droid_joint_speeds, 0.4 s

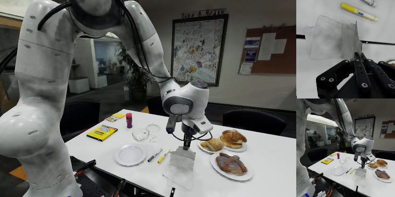R joints -31 18 -2 -130 26 151 19, 466 -280 120, 16 13 -98, 95 23 19, 9. Camera -104 -444 552, 79 54 -29, 56 -83 -1

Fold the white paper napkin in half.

[-0.50, -0.32, 0.10, -0.42, 0.93, -0.04, -1.32, 1.00]
